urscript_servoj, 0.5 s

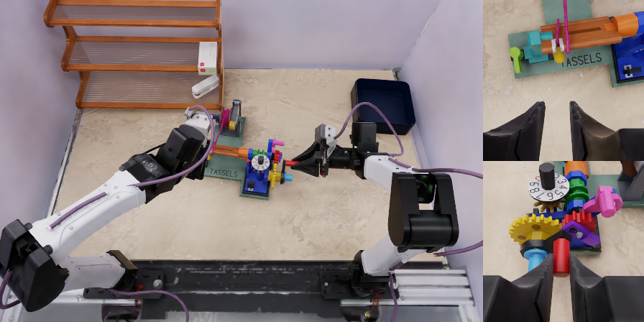R joints -1 92 43 -2 -77 -51, 308 -148 119, 15 97 -18, 99 -15 0, 15. L joints -41 71 56 -30 -18 -16, 279 116 176, 70 -22 -68, -31 -95 -1, 27. Camera -154 12 966, 48 -1 -88, 0 -100 1
servoj([-0.0116, 1.6064, 0.7490, -0.0374, -1.3401, -0.8905]) # right
rq_move(212) # right
servoj([-0.7212, 1.2399, 0.9793, -0.5191, -0.3086, -0.2730]) # left
rq_move(179) # left

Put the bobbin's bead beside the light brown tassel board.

servoj([-0.0237, 1.6850, 0.7675, 0.0074, -1.3575, -0.9242]) # right
rq_move(255) # right
rq_move(178) # left
